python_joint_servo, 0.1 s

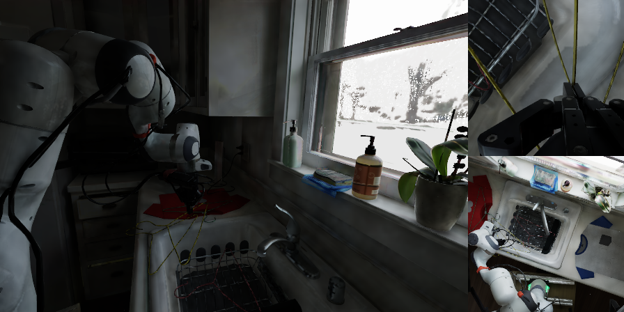R joints 7 19 32 -117 -16 133 24, 474 355 101, 2 0 -100, -43 90 -1, 4. Camera 130 -426 517, 56 80 -22, 82 -57 3
arm.servo_j([0.115, 0.336, 0.553, -2.045, -0.279, 2.330, 0.411])
arm.gripper.move(0.004)

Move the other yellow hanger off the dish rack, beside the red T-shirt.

arm.servo_j([0.188, 0.386, 0.541, -2.061, -0.290, 2.371, 0.588])
arm.gripper.move(0.000)
